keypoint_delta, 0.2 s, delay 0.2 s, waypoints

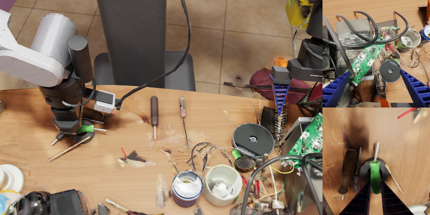R -214 718 373, 0 100 0, 2 0 -100, 21. L 290 556 322, -7 84 -54, -99 0 12, 103. Camera 753, 0 86 52, 100 0 0

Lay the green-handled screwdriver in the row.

R499486499503500479502500521 L499500499
